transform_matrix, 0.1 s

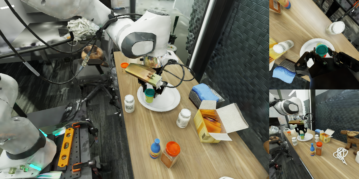R 531 69 77, -1 -1 -100, -59 81 0, 51. Camera 341 -361 549, 19 69 -69, 97 -26 0
matrix: -0.810 -0.586 -0.007 0.531 -0.586 0.810 -0.010 0.069 0.012 -0.004 -1.000 0.077; gripper: 0.051

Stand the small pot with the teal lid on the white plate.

matrix: -0.811 -0.586 -0.001 0.544 -0.586 0.811 -0.005 0.077 0.004 -0.004 -1.000 0.057; gripper: 0.012
